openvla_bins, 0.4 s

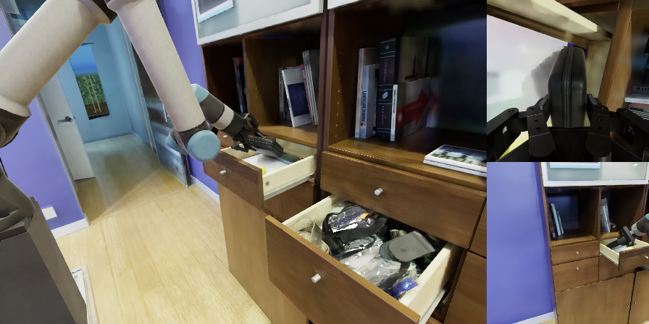R 47 -73 852, 67 40 63, 37 -91 17, 42. Camera 587, -9 -92 -37

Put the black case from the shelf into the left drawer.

128 128 128 127 128 128 173
